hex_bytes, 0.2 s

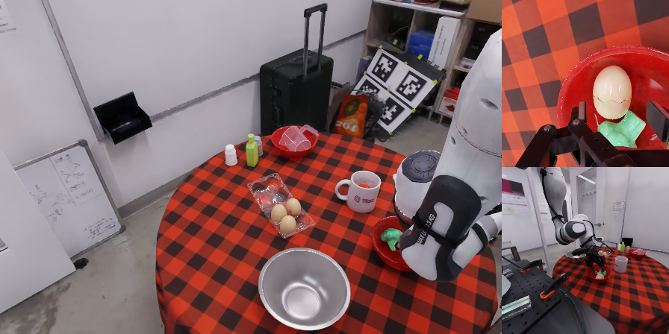R 377 688 535, 29 92 26, -69 39 -61, 63. Camera 750, -3 63 77, 100 4 0

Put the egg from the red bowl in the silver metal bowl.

807802899808807805494
